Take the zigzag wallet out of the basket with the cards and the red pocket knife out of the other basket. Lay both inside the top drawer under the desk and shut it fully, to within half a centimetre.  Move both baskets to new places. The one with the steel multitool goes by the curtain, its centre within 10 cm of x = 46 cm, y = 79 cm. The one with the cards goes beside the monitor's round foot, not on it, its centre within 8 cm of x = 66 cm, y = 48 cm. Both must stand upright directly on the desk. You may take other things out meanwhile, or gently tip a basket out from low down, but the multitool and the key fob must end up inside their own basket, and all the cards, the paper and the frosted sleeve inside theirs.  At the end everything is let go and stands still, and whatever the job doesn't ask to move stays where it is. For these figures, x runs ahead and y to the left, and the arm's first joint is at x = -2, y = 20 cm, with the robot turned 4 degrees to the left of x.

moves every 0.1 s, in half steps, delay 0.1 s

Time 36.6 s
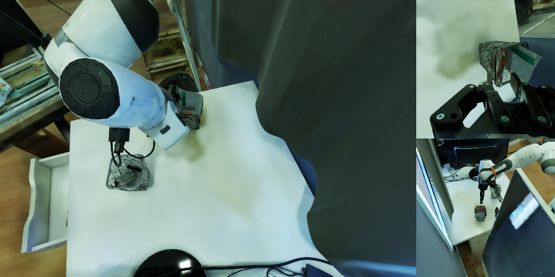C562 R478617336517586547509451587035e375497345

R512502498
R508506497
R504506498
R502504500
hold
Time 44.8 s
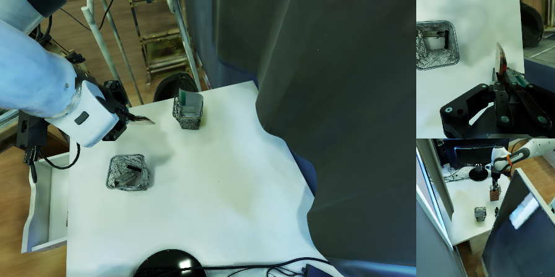C562 R447600320510593536499464593006e352477346

R314504461505478495495
R316504461505478495495
R318504461507478495495
R322504460507478493495
R323504460507480493495
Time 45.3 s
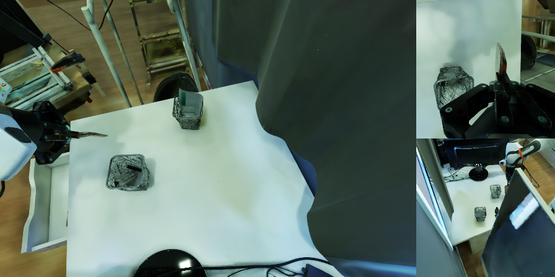C562 R414603310505592540488461591006e337470343

R327506460505480493495
R332520465505478493495
R337532469505476491495
R352566479513482494495
R367594487518488496495
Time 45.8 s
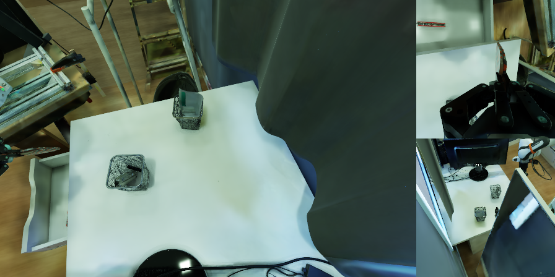C562 R382607300500590544478457588006e327468340

R397630497522492501495
R422658502525494503495
R446682505523494505495e664602394
R460696503519494508495e664628382
R480704501515496504495
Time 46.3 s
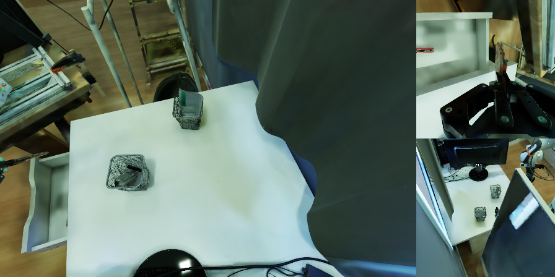C562 R364627301498583556476445580006e341476330

R494704501510496503495
R504688499508498499495
R508670499
R509638495502498498495
R509612493
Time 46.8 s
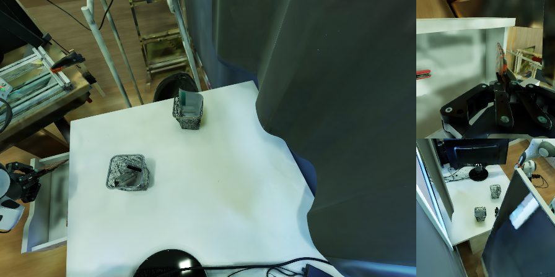C562 R361657304493578563478437575006e361498314

R511588489e514570454
R513574488497500492495e505556459
R511552491497502492495
R507536491497502492495
R505524491495502493535
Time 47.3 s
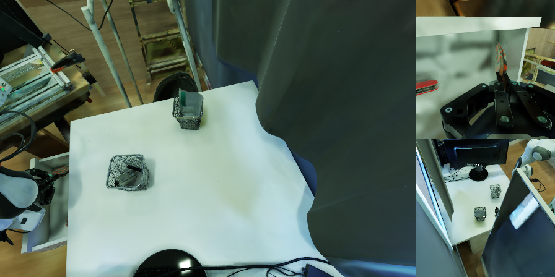C562 R362669304492576564478436574006e366509308

R505518493495502493535
R505516495495502493532
R506516497495502493522
R502514498497502494513
R498512500
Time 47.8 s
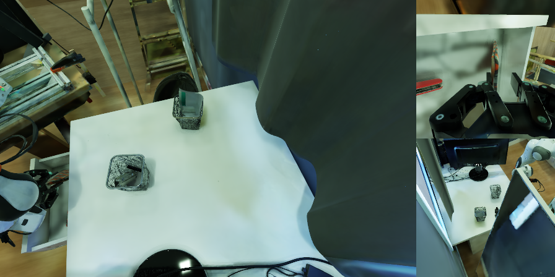C562 R363671303494577563477437575038e365510307

R496506501
hold
hold
hold
hold
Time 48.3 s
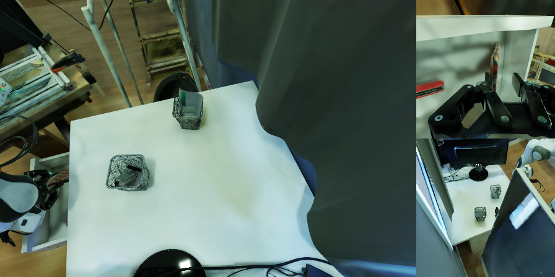C562 R362672303495578563477438575040e365511306

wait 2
R502510498488496502500
R503522496476494503500
R504538498460490505500
R504546499451486508500
R505536491454488506500
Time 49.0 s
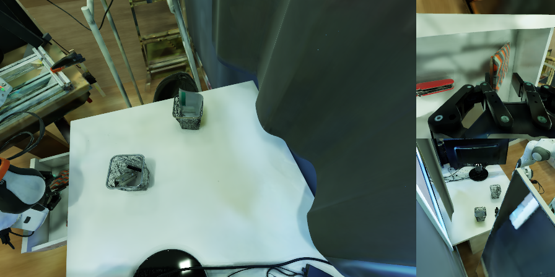C562 R364677300494585552476448582040e367511308

R505526479460490505500
R505510463472494502500
R506500449480496499500
R501496460488498498500
R500496472494500499500
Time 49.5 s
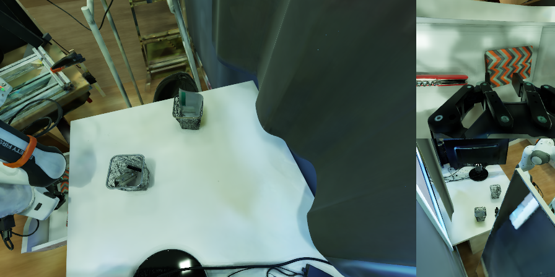C562 R366681296490594532472467590040e371512314

R500496482
R500496488
R501496490
R501496490
R501496492
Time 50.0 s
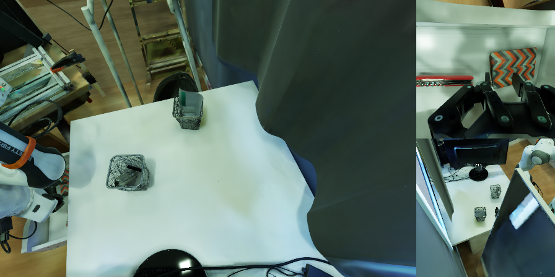C562 R366681294490595530472469591040e371512314

R501496494
hold
R502498502
R502498504
R502498504
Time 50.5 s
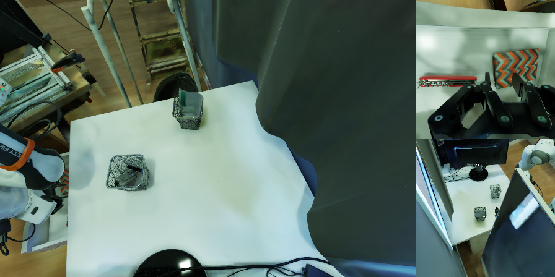C562 R366680293490595529472469591040e371512314

R502498504
R502498504
R502498504
R502498504
hold
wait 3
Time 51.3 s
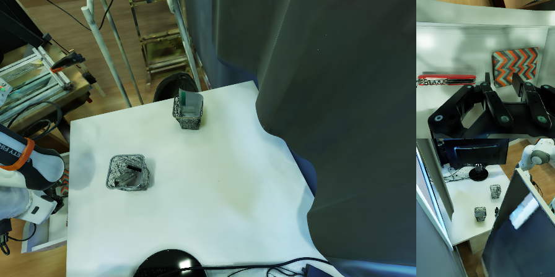C562 R366680293491595530472469591040e371511314

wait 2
R492476497504500499460
R487450494510500499460
R478418489518502500464
R468392486522502499474
R445390481524504499483
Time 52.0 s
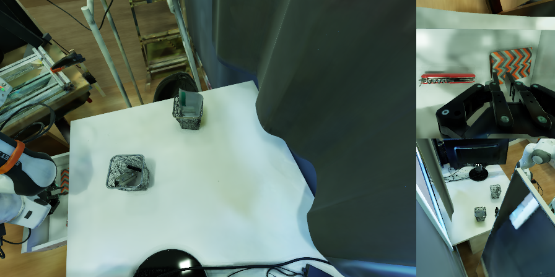C562 R365675292491593535472464589012e369508314

R425400479522506499493
R386430474522506501500
R355458466522506501500
R353512467520506497500e434524410
R363554467519506493500e438560391
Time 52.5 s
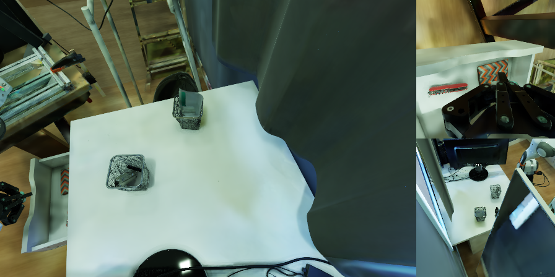C562 R349660286494587548474452584000e360500311

R413598481515506490500
R459628491513504490500
R500628500509502493500
R523618505505500493500
R533590504501500496500
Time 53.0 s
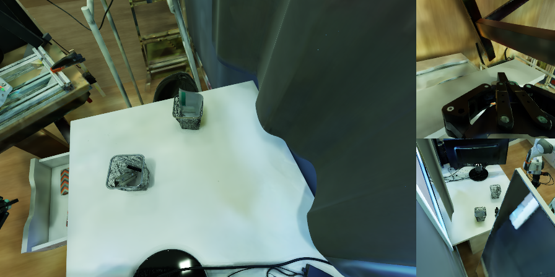C562 R335671283502583555476447581000e351509296

R534566502499500496500
R534546498498502496500
R532534498497504494500
R534528502497504494500
R537528505499504494500
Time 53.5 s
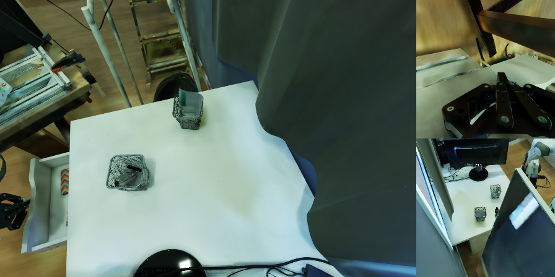C562 R341679285504582557474446580000e353516293

R554528511499506492500
R573528517500508488500
R596530524502512484500e484518482
R611530530504512481500
R621530533503514479500
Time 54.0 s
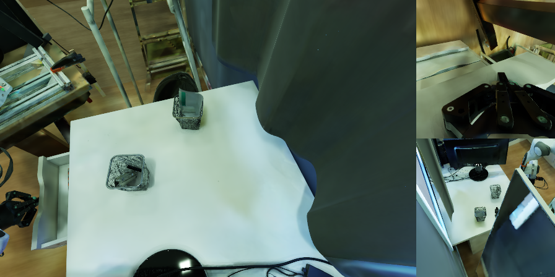C562 R350680288510581558474446580000e353517293

R625530534503516479500
R627530534503516479500
R627532534503514479500
R615532530504514481500
R602532525502512484500
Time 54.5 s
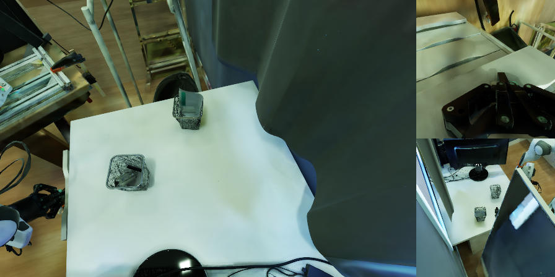C562 R371680294525576560474446580000e353518292

R581530518500510488500
R562530512499506492500e492532481
R552528509499504496500
R545526508
R545524508
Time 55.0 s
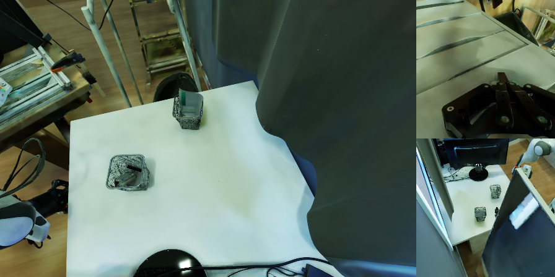C562 R383681298531574560473446580000e353520291

R546524510
R539524507498506502500
R531524504498506502500
R527522505498506502500
R527522505498506502500
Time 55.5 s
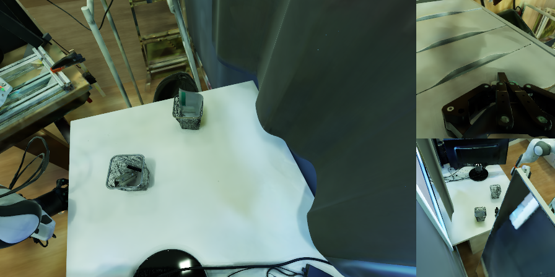C562 R386682299532573560472447580000e354521292

R527522505498506502500
R527522505498506502500
R525518505
R525512507
R525508507
R525506507
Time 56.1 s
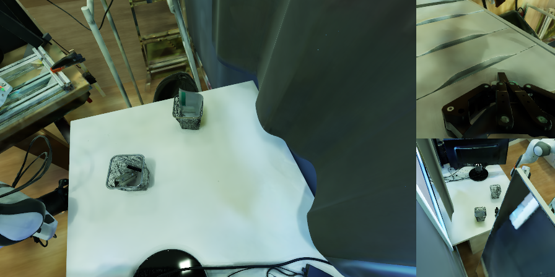C562 R386684299531575558474447581000e354522291

R525504507
R525504507
R525502507
R525502507
R525502507
R525502507
R525502507
R525502507
R504490499500500500500
R483480492498498502500
R452442484491494507540
R422404474485490512540
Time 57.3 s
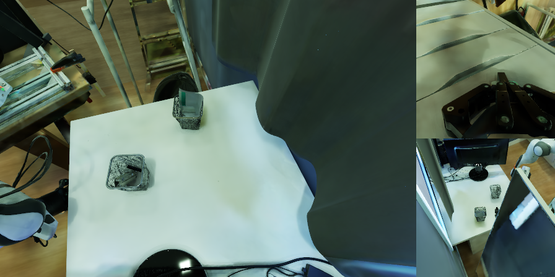C562 R386684298531575558475448581002e353520292

R420354476478486519537
R426316485475484523527
R442292501471484526518
R453284514469484526509
R470288530469484528500
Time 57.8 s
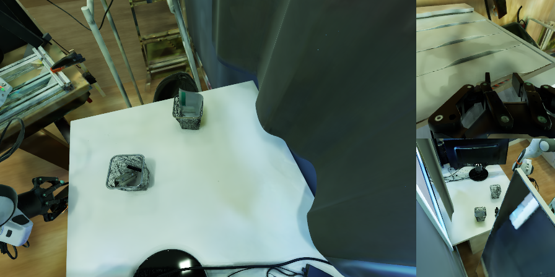C562 R382663292522583551473455585040e351501303

R479296539467484526500
R509326555468472514500
R535354566468458500500
R561392581468448490500
R579422585470444488500
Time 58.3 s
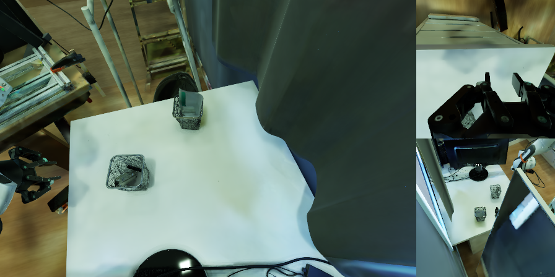C562 R391631299507593537461469587041e343476329

R592442587470442486500
R600454584470442486500
R603456580470442486500
R608456573472442485500
R615454566472440483500
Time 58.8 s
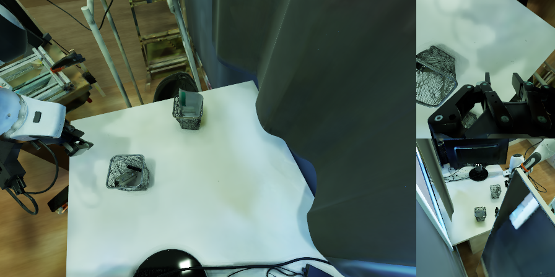C562 R415620318507597523429489569041e341472342

R621454563472440483500
R625456561472442483500
R629462560472442485500
R632468558472442485500
R636472557472442485500
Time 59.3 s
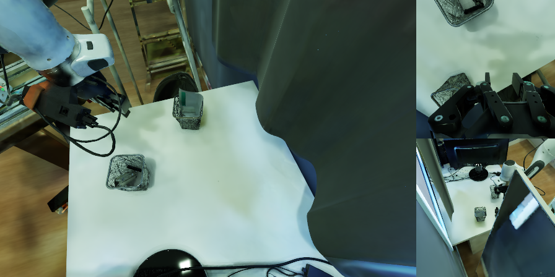C562 R440609335513599510408508538041e344472348

R631490550472444485500
R626504542474444485500
R600544521481462490500
R575580502487476496500
R546592484490488499500e578558478
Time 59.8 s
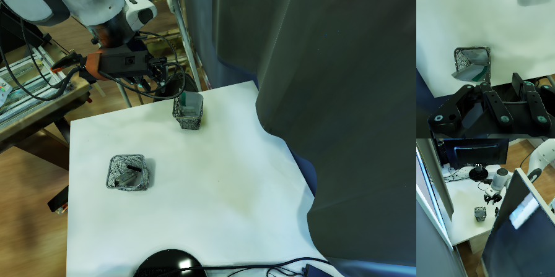C562 R463606349521598503402521506041e354477350

R530590470492494501500e566552477
R516562468494496501500
R508532471
R504512471
R499502474494498499500
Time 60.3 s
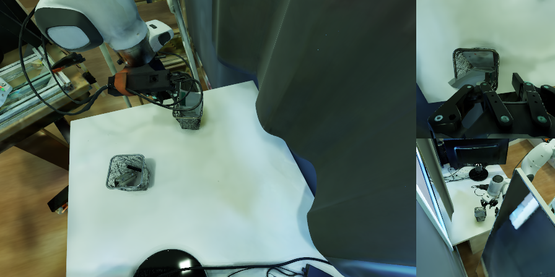C562 R468619350521598502402520502041e364485348

R497502474494498501500
R493504475494498501500
R493504477
R492504481
R493504489
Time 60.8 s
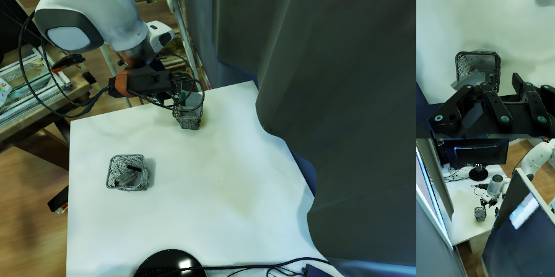C562 R469618348521598501402521501041e364485348

R493504495
R494502501
R494502503
R496500502
hold
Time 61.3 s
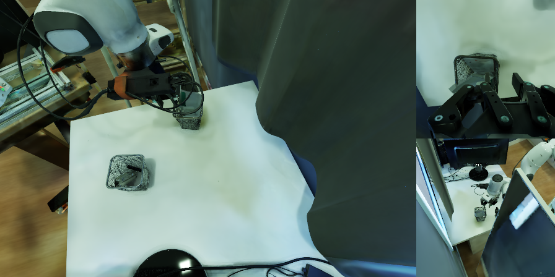C562 R468619346520598500402520501041e364485347

hold
hold
hold
hold
hold
hold
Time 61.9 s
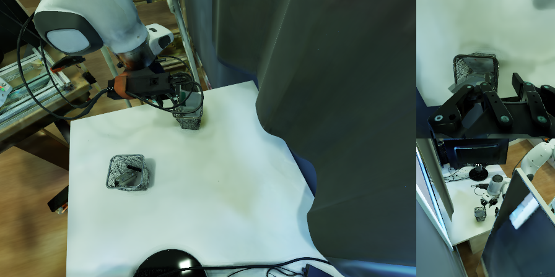C562 R468619347520598500402520501041e364485348

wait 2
R504518499
R510540501
R514558502
R519572504
R522574501
R528570500
R530550498
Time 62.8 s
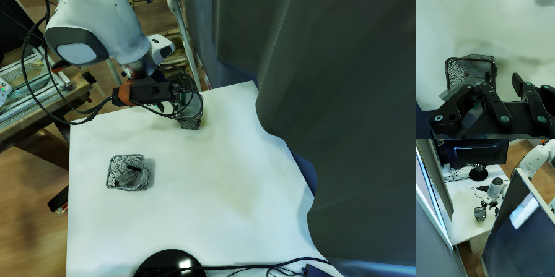C562 R468627347520598500402520501041e368489348

R528532498
R526518499500500500460
R522510499500500500460
R520508499500500500464
R516510498500500500474
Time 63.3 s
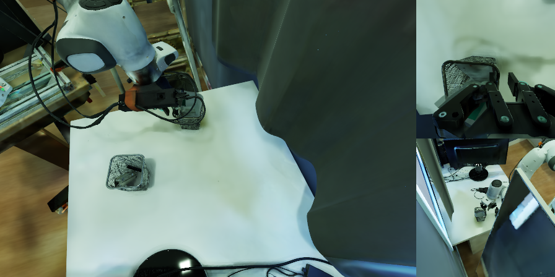C562 R469631347521598500402521501022e371492347

R514512498500500500483
R508512499500500500493
R502510500
R498510500
R496490501
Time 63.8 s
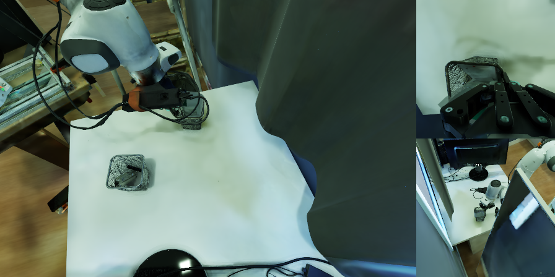C562 R472631347522598500402522501005e372493347

R496470501
R496454501
R494440501
R494440501
R492446503
R488454504
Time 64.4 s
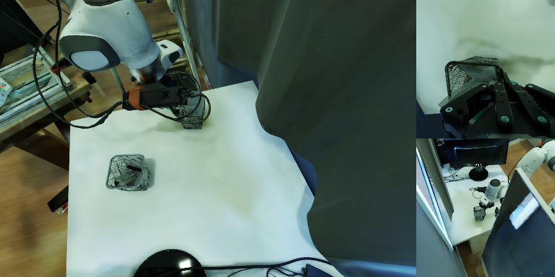C562 R473629346522598499402522501005e371492347

R489462505
R487466506
R487466506
R488468504
R488476502
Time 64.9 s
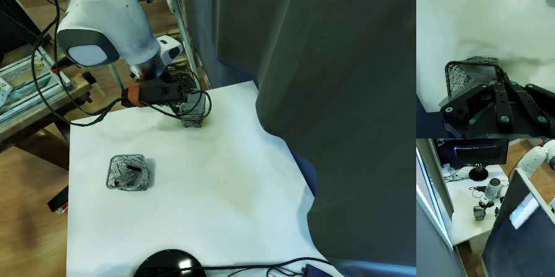C562 R473626347521598499402521501005e370491347

R486488500
R488498500
R492504501
R498506502
R504504501
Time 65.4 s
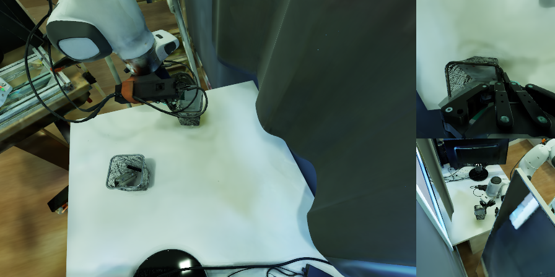C562 R471623347520598500402520502005e367488347

R508502501
R508502499
R508502499
R508502499
R508502499
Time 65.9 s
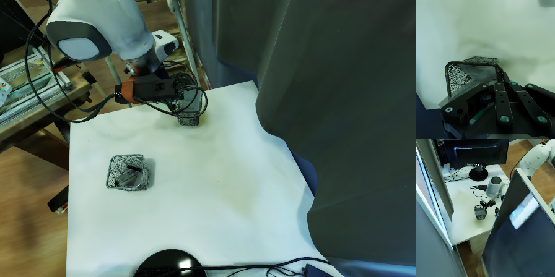C562 R470623347520598500402520501005e367488347

R508502499
R508502499
R507502475500504500495
R506500451500508500495
R504500403500516500495
R503502365500522500495
R499502339498524500495
R500504331498526502495
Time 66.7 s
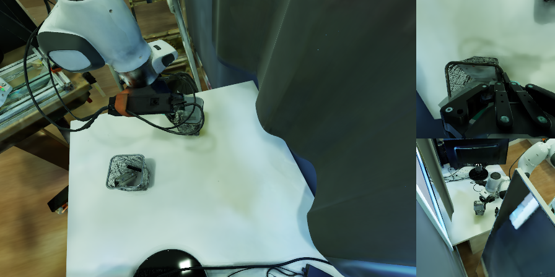C562 R471622334521598499403521509005e366488343

R501506335498526502495
R502506340501526504495
R496508345501526506495
R492508344501526506495
R478510346501526506495
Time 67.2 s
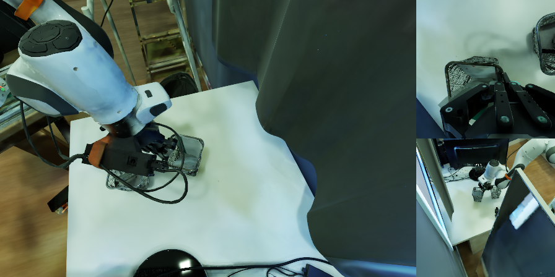C562 R469621301522597494406523525005e366491334

R464514347503526506495
R454522365503524506495
R450528381503522506495
R466544424501514504495
R483558460501506504495
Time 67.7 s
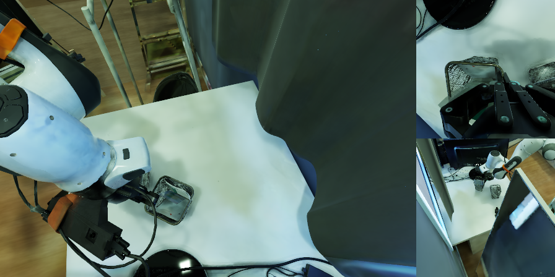C562 R462623274520597491411522540005e365494325

R499562490
R508558501
R512542500
R512524498e511520489
R500500500
